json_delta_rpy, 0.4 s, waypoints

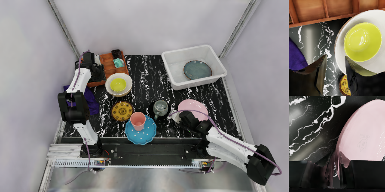R 177 -227 44, 59 15 -79, 75 -47 47, 7. L 430 308 142, 53 -10 -84, 11 -98 19, 31. Camera -186 23 975, 51 1 -86, 1 -100 -1

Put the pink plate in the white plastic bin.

{"right": {"position": {"x": 8.7, "y": 6.4, "z": 17.0}, "rotation": {"roll": 1.9, "pitch": -3.0, "yaw": 0.0}, "grip": 0.00}, "left": {"position": {"x": 0.1, "y": 0.0, "z": 0.0}, "grip": 0.38}}
